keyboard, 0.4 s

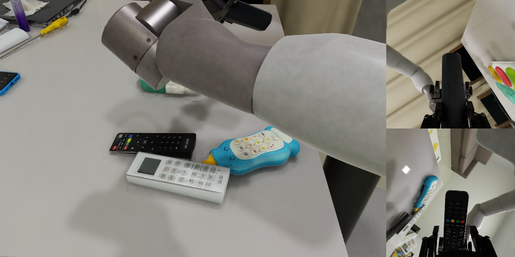R 85 241 648, 35 34 -87, 57 -82 -9, 52. L 57 229 593, 40 22 89, -51 86 2, 40. Camera 417, 0 64 77, 100 -1 0

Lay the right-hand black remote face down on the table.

R> d7 f14 w21 i13 q2 j7 L> d5 f29 s1 k14 q12 l23 x40
